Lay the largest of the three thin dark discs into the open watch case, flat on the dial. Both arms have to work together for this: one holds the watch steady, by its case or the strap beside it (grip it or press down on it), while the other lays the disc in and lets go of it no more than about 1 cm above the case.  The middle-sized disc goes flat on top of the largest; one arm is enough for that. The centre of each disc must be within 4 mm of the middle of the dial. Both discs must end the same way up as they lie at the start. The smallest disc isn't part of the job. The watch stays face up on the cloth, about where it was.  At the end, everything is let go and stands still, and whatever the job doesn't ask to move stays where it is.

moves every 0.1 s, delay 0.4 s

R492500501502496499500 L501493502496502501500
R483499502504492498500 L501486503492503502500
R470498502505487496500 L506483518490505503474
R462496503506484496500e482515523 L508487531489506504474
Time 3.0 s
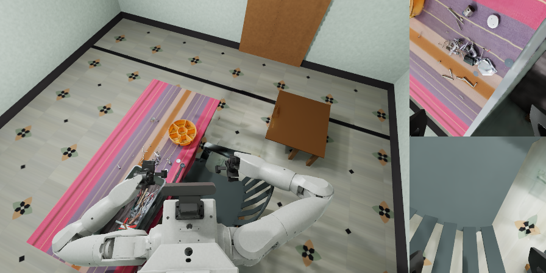C557 R550836394496600501493499600090e636750334 L431806386502584555499555416089e354792287

R460495505507483496500e480519522 L514498537485507505462e522499566
R459499502507483496500 L519502543482509505478e527496573
R473507494502488497500 L516500539485507505490e520489565
R470502497503488498500e484515514 L515505542483508506478e519481568
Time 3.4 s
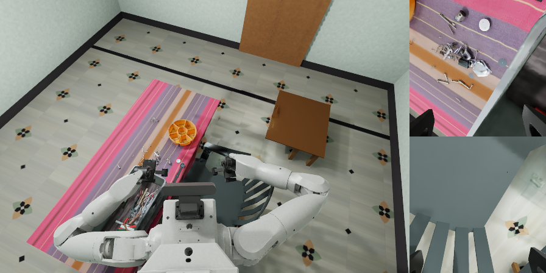C557 R544836394500600506481494598090e633750338 L433804387503589546494546411069e355791295

R468496505507486496500e481517516 L515510543480510506476e518472572
R461498504507483496500 L510518541477511507482e514465568
R457504495504481496500 L505525539475512508500e513461566
R458499500506482496500e472513522 L495534532473512509500e511462557
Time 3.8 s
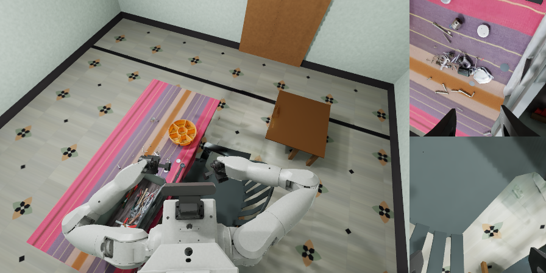C557 R531835394503599514461489591090e626755347 L436806394502594534487534407032e359791308

R459493505508483496500e472516519 L487541526472513509500e509464549
R471496503505490498500 L485534521477510508500e505465540
R475504496502490497500 L480536516478509507500e504470532
R473503499504487496500e480516509 L476537511479509507500e504477526
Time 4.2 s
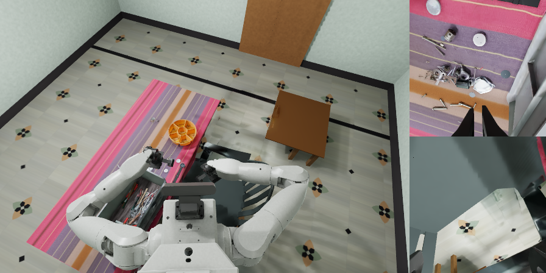C557 R518835395506597523440484579090e617759354 L440811400501598519478519404007e361787320

R475498502505489498500e484521504 L478527509485506505500e502481518
R470500502505489499500 L481523507489503504500
R471508498504486496500 L484522503489504504500
R477504500503489497500e482516505 L489518501492503503500e503490511
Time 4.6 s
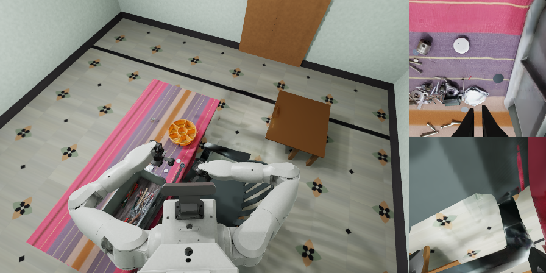C557 R506833396506594533425483563090e608763360 L436826403494599491464490407007e363779331

R471501504504489498479e480520504 L492517497494502502493
R471505507506487497479 L491512499496502501493
R480512499502490496490 L491508502497501501500
R479509499502491498460e485518500 L492511498e495484505
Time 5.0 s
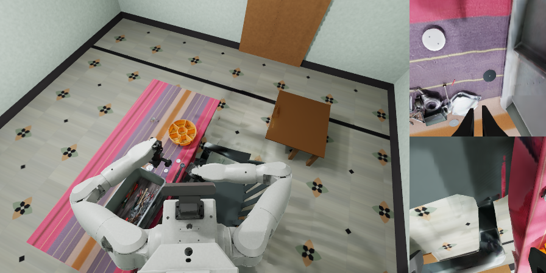C557 R497834396503592539416482550090e602767362 L431835404489597477460475412007e365776335

R480504505504492499460e487520497 L494512495e493481505
R483508504504493499472 L492508497
R486513497501493498493 L490500503502498501500
R490506500501496499500e493515495 L493499503
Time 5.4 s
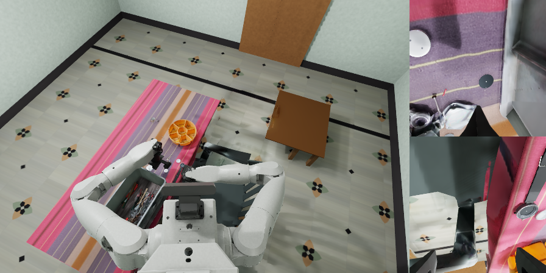C557 R488835397501589545408483536060e594772365 L429841402487595472457470415000e365775337

R492502503501497500476e495517493 L495504498e495485504
R493505501501497500476 L495505497e495482505
R494510497500497499489 L493502499
R493506500501497499500 L493498504
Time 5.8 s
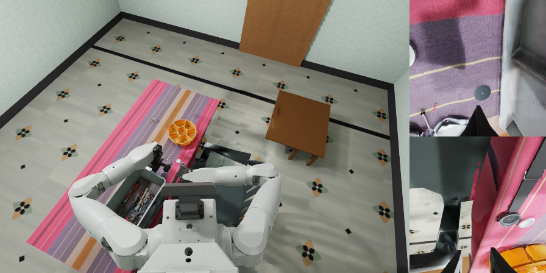C557 R483838399499587549405484526024e591777364 L428845400487595472457469415000e364771337

R492503502501497500500e495513494 L494501501
R492503502501497500500e495516492 L495505498e497492500
R495506499 L495503499e497492501
R498507496 L495499500
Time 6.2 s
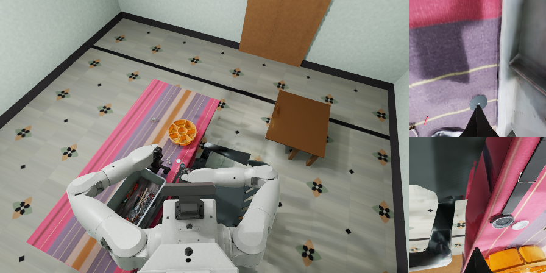C557 R480839399498586551404485522000e589781362 L427848399487595472457469415000e362768338

R499502499 L497495504
L496496503
L496498501
L497498501
